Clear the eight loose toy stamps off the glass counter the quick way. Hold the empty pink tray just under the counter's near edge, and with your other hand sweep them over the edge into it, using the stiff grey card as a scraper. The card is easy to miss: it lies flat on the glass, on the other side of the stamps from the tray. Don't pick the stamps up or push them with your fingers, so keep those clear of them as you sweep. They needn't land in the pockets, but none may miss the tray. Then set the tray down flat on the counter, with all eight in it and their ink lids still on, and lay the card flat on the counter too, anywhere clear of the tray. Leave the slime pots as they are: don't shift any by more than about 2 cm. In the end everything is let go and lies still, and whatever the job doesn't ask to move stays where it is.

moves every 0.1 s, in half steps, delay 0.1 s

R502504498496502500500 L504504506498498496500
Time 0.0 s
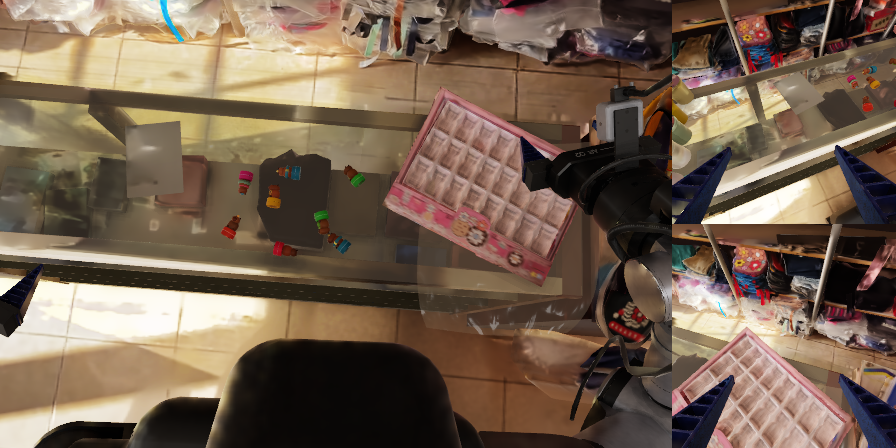C579 R575679319480560577597502523104e599679223 L392677276534557575592499460103e389639163

R504506494492504502500 L507510512494496494500
R506508492490506501491 L511516517491494490488
R508510492490508501491e528466493 L515518517491492490488
R508510492488508501495e533460490 L515520517491492490492
R508514490488508499500 L513518515491494490500
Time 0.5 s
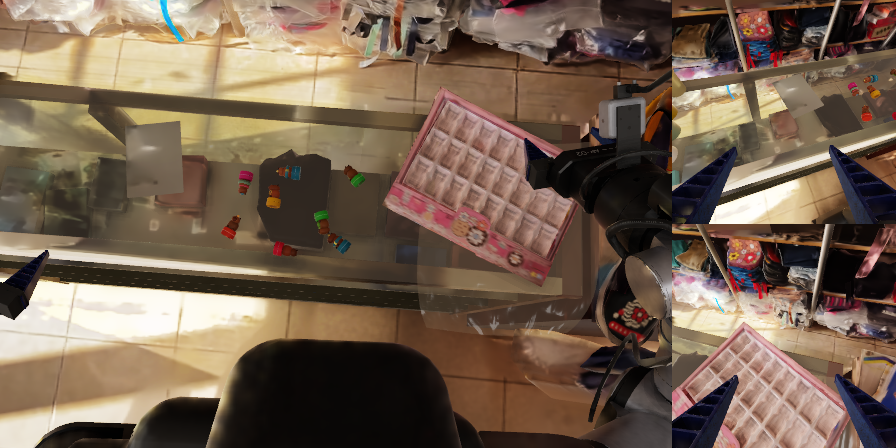C579 R576681318483565574598505518096e602675223 L394679280534559573593489465092e386636166

R507514490488508499492 L511518517491494490489
R507512490488508499492e522466499 L511518519491494490490
R508510490486508501495e526456497 L513520519491494490494
R511514489486508501500 L511520519489492487500
R508510492490506501500 L507514510492494492500
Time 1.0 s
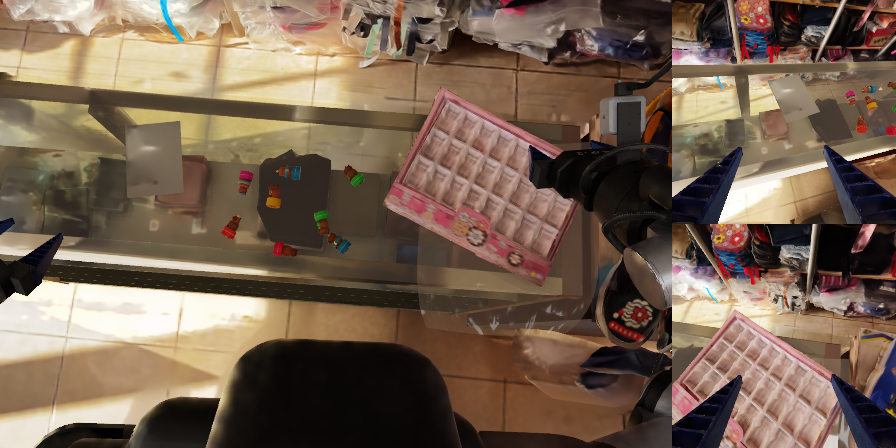C579 R578684315487573567599508510088e607667223 L398683285536561571593477472082e382632172

R506508494490506499492e516468499 L507514512492494494489
R508508492488508501492e520458497 L511518517491494490489
R508512490488508501495 L515520517491494488494
R508512490488508501500 L513518519491492488500
R506508492490506499500e512468501 L509512512492494492500
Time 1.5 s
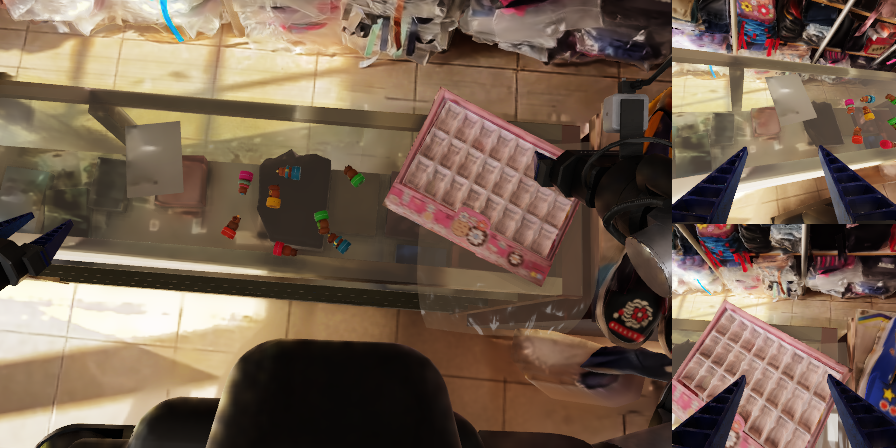C579 R580687313490579560599510503081e610661224 L401687290537563568592467480072e378628178

R506506494492506500492e514460499 L507514512492494492490
R508512492488508501492 L509516516491492490490
R509514488486508501495 L513518519491494490494
R510510491488508501500 L513520519491494490500
R506508494492506502500e510466499 L509514512492494492500
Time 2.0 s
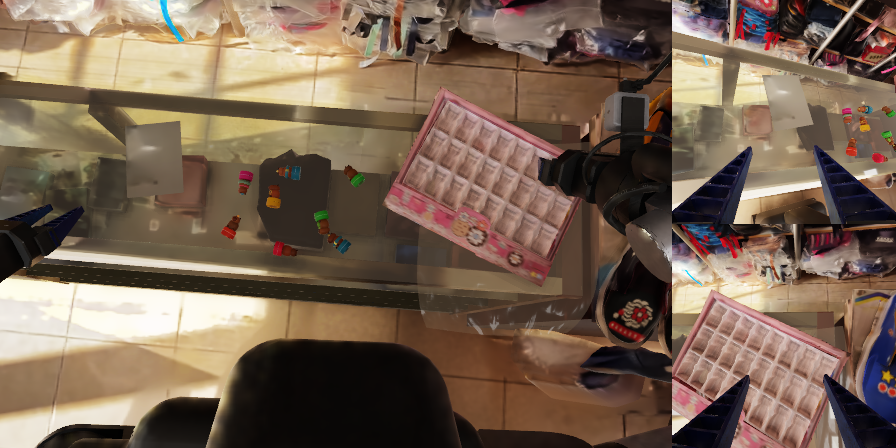C579 R581689311493585552599511495073e612654226 L404690294539564566590458488062e375625185

R506508494490506501492e510458499 L509512512492494492489
R510512491488508499492 L509516516491492488489
R511512489486510499495 L511520519491492488493
R509512488486508501500 L511518521491492488500
R506506494492506502500e504470502 L509512514492494492500
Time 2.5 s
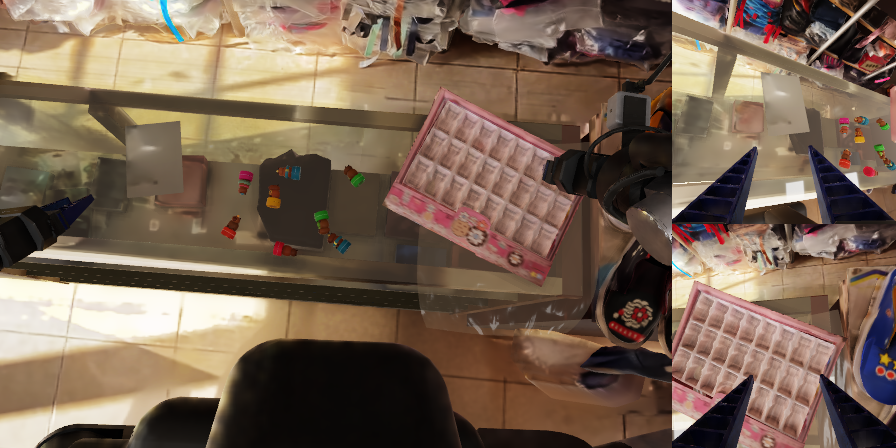C579 R583692308495590544599511488066e613648227 L406694298541565564586449497052e372623193

R506506494492506502492e506466502 L509510514492494492490
R510510491488508499492 L511514517493494490490
R510512491486510501495 L511518519491492490494
R508510490486510501500 L511518521491492490500
R506508494492506502500e502476506 L509512514492496492500
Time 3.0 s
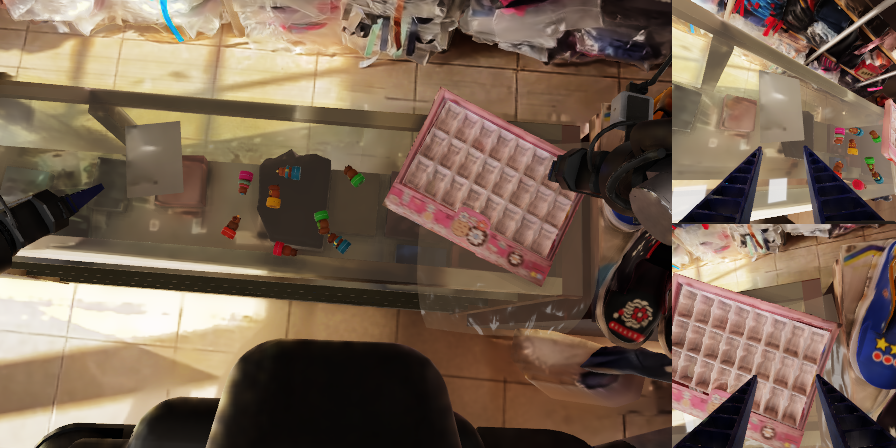C579 R585694306497594535597511480058e614644230 L409697303543566562581441506042e371622201

R504508494492506502492e502472504 L507512514492494492489
R510510491488508499492 L511514519493492490489
R509512488486508501495 L513518521491492490494
R507510490488508501500 L511518521491494490500
R504508494492506502500e498482508 L507512514494496492500
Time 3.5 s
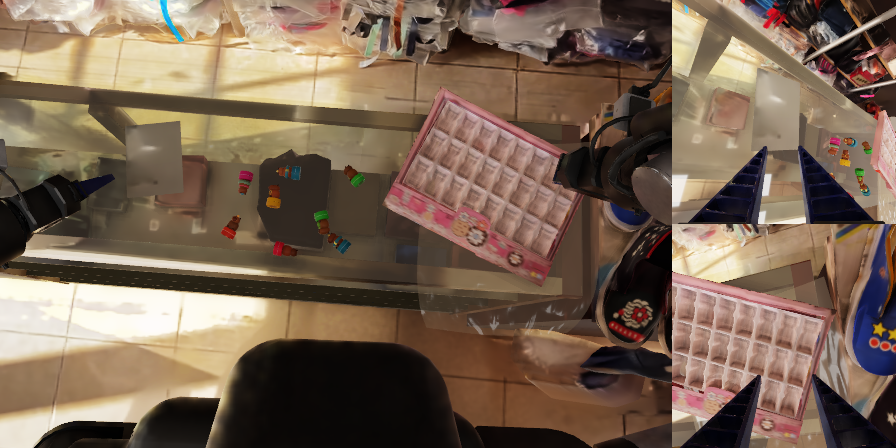C579 R586697304497597526596510473051e613641232 L413701307546566559574435515032e370621210

R504508494490506501492e500478508 L507512514494494492489
R510508493488510501492 L511514517491492490489
R508510490486510501495 L511516521491492490494
R507512490486508501500 L511518521491492490500
R504508492492506502500e498484508 L505514514494494494500
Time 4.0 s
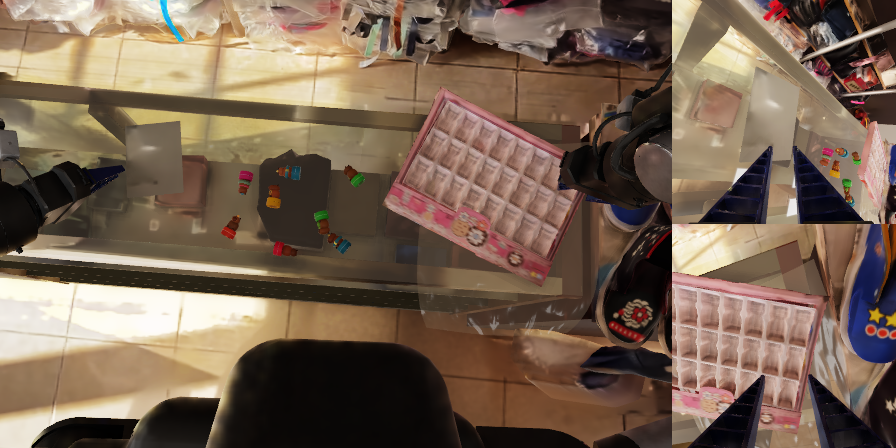C579 R588699302497599516594508466044e612639235 L416704312549566557567430524022e371619219

R506508492492506502492e500480504 L505512514494496494490
R510508493490508499492 L507514516493494490490
R506510492488508501495 L507516516490494492493
R504508492490506501500 L507518512492494492500
R504506494492506502500e498486508 L507516510494494492500
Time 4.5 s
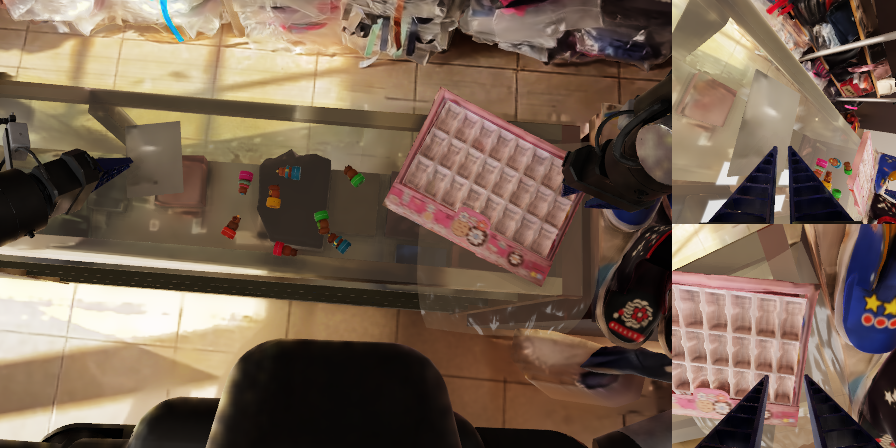C579 R589701299497600507591506460036e611638238 L418707316550566556560427532012e373617228

R504506494494506502500e498480506 L506514508494496492500
R508504496494506500493 L506510508494496492494
R506504496494504500493 L503510510496496494494
R502504496494504500500 L506510508496496496500
R502504496494504500500 L506508506494496496500
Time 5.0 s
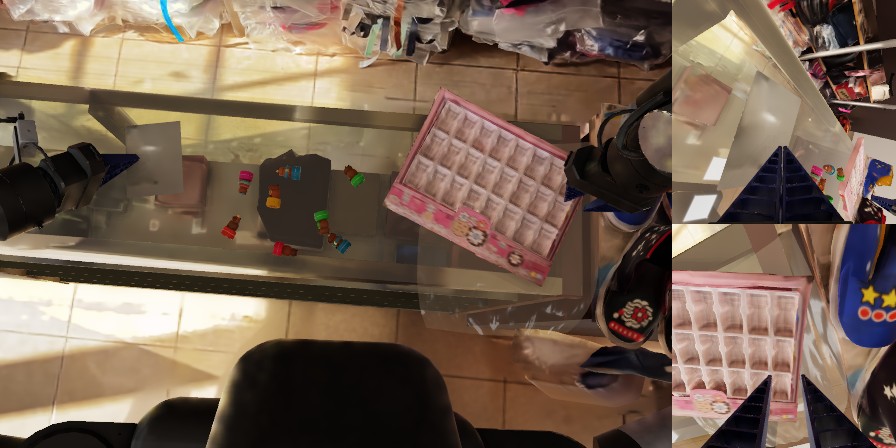C579 R590703298496600501590504456030e610636240 L420710319552565555554425537003e373621232

R502504498e498484504 L504506506496498496500
R504504498496502500500e500478502 L504506508498498496500
R508502496496504500500 L504506506496498496500
R504502498 L504506504
R504502498498502500500 L502504504498498498500
